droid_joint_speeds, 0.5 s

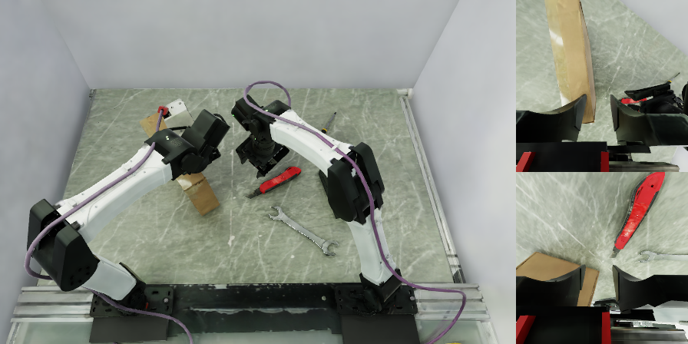R joints 40 125 110 -65 8 83, 350 1 101, 24 1 -97, -67 -72 -18, 55. L joints -41 85 76 -52 -38 -62, 315 143 213, 71 21 -67, 45 -87 20, 51. Camera -189 2 958, 52 -1 -85, -1 -100 1

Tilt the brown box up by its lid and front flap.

[-0.10, -0.02, -0.11, -0.04, 0.08, 0.08, 0.37, -0.04, 0.13, 0.23, -0.12, -0.01, -0.04, 0.43]
